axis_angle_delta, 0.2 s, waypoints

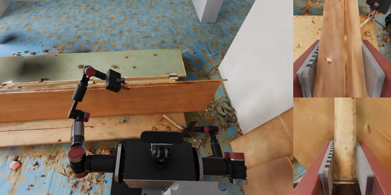R 393 -237 22, 35 41 -84, 76 -64 0, 16. L 539 201 407, 7 -76 -64, -100 -9 1, 26. Camera -170 48 1347, 55 1 -83, 3 -100 0

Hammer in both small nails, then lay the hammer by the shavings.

right position: 0.0 0.0 -0.4; rotation: 0.35 -0.86 -0.37 0.2; gripper: 0.0
left position: 0.0 0.0 0.0; rotation: -0.22 0.98 0.02 0.1; gripper: 0.0
